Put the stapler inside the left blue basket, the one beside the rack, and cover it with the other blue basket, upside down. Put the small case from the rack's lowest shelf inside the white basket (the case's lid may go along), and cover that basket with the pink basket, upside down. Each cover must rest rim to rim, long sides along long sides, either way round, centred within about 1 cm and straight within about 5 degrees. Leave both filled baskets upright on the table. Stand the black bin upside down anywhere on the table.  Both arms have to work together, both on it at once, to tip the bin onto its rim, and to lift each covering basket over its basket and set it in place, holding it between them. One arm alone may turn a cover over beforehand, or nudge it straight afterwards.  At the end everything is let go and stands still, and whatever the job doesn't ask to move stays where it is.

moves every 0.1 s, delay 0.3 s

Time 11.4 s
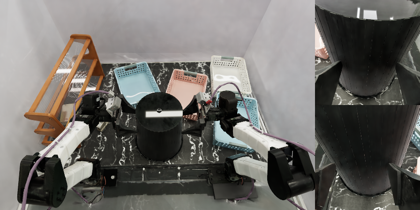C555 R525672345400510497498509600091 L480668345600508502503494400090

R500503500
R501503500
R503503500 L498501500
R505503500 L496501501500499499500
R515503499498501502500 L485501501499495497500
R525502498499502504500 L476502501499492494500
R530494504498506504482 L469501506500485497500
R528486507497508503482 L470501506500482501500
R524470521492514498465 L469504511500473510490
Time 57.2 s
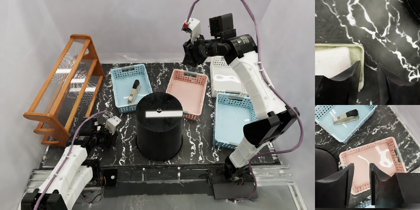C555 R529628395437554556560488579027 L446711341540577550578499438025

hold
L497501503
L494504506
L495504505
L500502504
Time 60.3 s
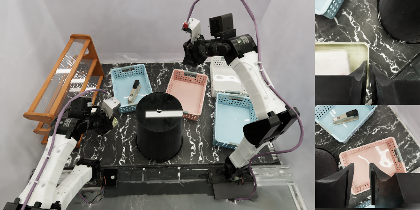C555 R529628395437554556560488579027 L452674343546572551573502432002

L515443483494509504498
L518445482495511504498
L527451481495515505498
L533456481496517505498
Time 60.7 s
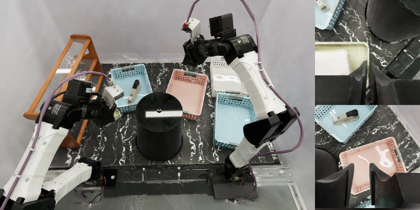C555 R529628395437554556560488579027 L459653340551573546566501425002

L541467481496518505498
L546475484497518505498
L551487487498518505498
L555494491499517504498
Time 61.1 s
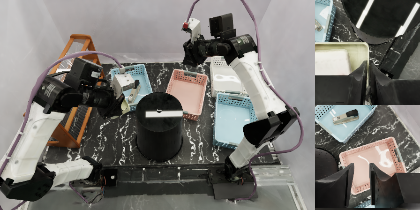C555 R529628395437554556560488579027 L471635336560573532548500412002

L555502493501515503498
L557506496502513502498
L547511500503509500498
L538514504504505498498
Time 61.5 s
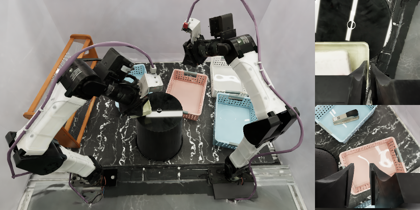C555 R529628395437554556560488579027 L491632331562577513524497403002

L521507507505501497498
L510503507504499498498
L504497507504498498498
L501497507504497499498
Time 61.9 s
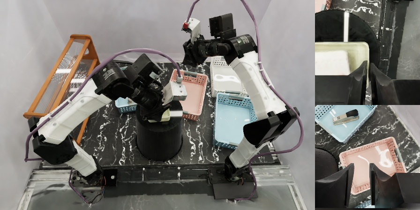C555 R529628395437554556560488579027 L505638329562579504511496401002

L499498506503497500498
L499498506503497500498
L498499504502498500498
L499498503
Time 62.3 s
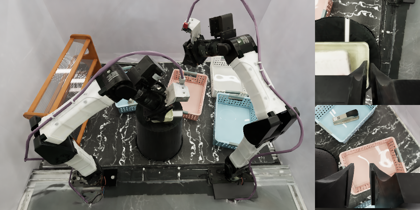C555 R529628395437554556560488579027 L507638330563577504510497401002

L499499501
L499499501
hold
hold
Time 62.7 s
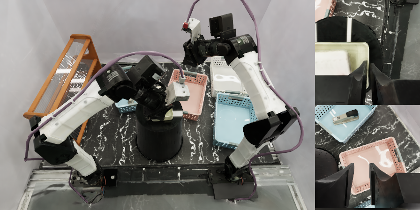C555 R529628395437554556560488579027 L507638331563577507512499401002

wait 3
L499504499
L500509499
L500514499
L501514500
L503514500
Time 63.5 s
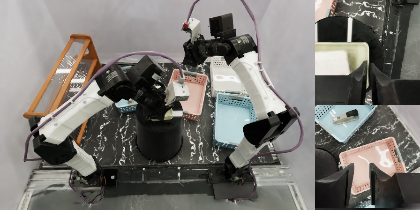C555 R529628395437554556560488579027 L507639331563577507512499401002

L503513500
L504508501
L503506500
L503506500499500502520
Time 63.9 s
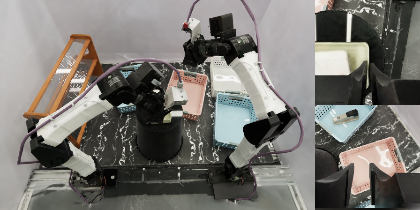C555 R529628395437554556560488579027 L506643331563578507512499401002

L503506500499500502520
L502506500499500502518
L502506500
L502506500
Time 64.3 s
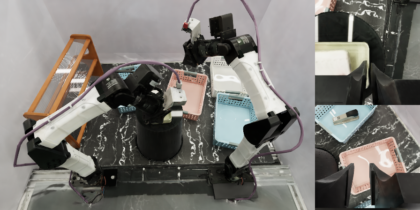C555 R529628395437554556560488579027 L506643331564576508512501401012

L502507500
L501506500
L500504500
hold
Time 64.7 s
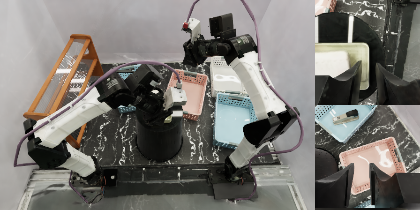C555 R529628395437554556560488579027 L507644331564576508512500401021

hold
hold
L493488499
L487475498
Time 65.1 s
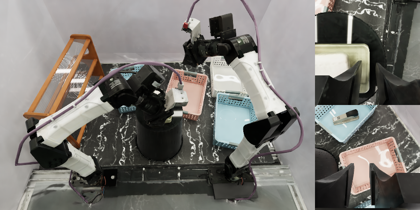C555 R529628395437554556560488579027 L507645331563577508512500401021

L475462506501496496494
L465451514503492492494
R494499486499497499500 L449459533505483487489
R488499471498494498500 L438464544507477483493
R478498446495487497500 L434478552509473483492
R472496424494481497500 L439490556511471484500
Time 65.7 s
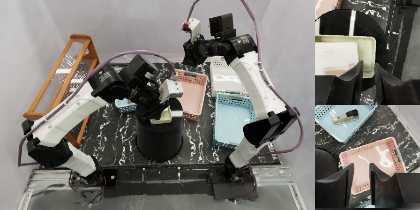C555 R529628395437554556560488579027 L502636335565575514520501402015

R470496410493476496500 L448505560510473488493
R471498405492473496500 L453515564509474490500
R472505404491470495500 L453520565508475491500
R474512405490468494500 L452522564508476492500
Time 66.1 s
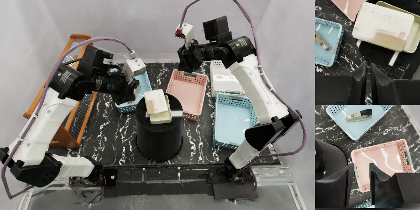C555 R521627382432557546550489586027 L478632351564564542553503415001

R477518407490467492500 L451520559509478491500
R481523408491466492500 L450518556510480491500
R487528428492473492500 L459512546510485492500
R492531447494479492500 L467506537510489493500
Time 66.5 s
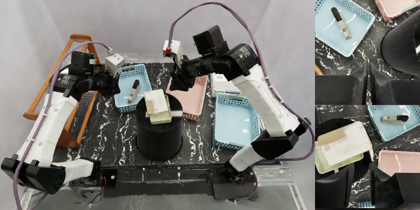C555 R511626354423561521522493597027 L460644369550562561577501436000

R498522471496488495500 L485497524509495494500
R500512485498493497500 L495492514508499496500
R502503491499496499500 L501489508506501497500
R502500492499497500500 L502490505505502497500
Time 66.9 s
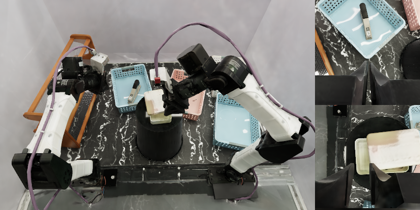C555 R506633333426567497495499600027 L445653381539557572588499453000

R502500492499497500500 L502493503503502498500
R502500492499497500500 L501494502503502498500
R502500493 L500495501
R502500494 L500496501
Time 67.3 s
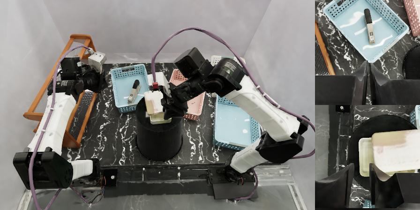C555 R506635332427568495493500600027 L445652383539553575589500454000

R502501496 L500498500
R502502497
R501502499
hold
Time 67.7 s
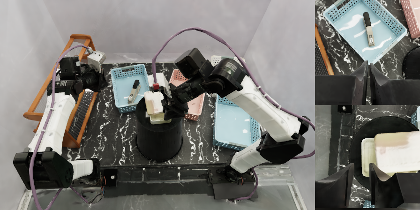C555 R506635331427568493491500600027 L445651384541551576588499453000

hold
hold
R497508502
R494515502500499500500
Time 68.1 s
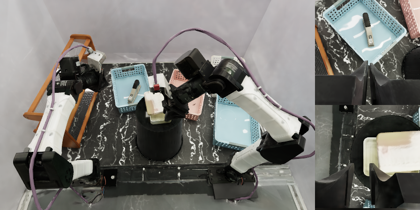C555 R506635330427568492490501600027 L445651384541551575588499453000

R491518503
R488515504502499503500
R486510505504499504500
R486508505504500505500
R488501505504501505500
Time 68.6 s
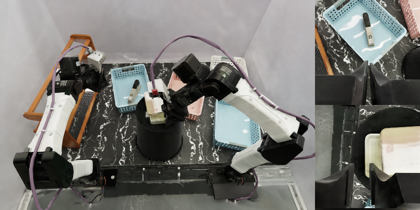C555 R507641329430571490490504599027 L445650384541551575588499453000

R490497507504501505500
R492493508504502505500
R493495507503502503500
R494496506502502503473
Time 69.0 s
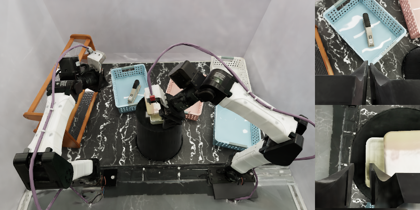C555 R505646329430571488487504599027 L445650384541551576588499453000

R495496506502502502473
R496496506502502502484
R497498504
R498499503
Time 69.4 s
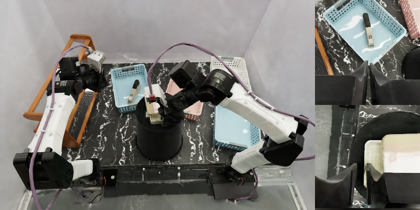C555 R504645329429569489487502599009 L445650384541551576588499453000

R499499503
R499499502
hold
hold
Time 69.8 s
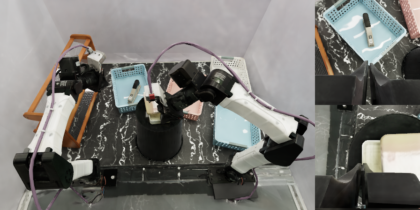C555 R503644330428569491489501599002 L445650384541551576588499453000

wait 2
R504489507500503500498
R509479515500506500498
R521472532500512500498
R533471545499517499498
R543483552498519497498
R545492552496518496498
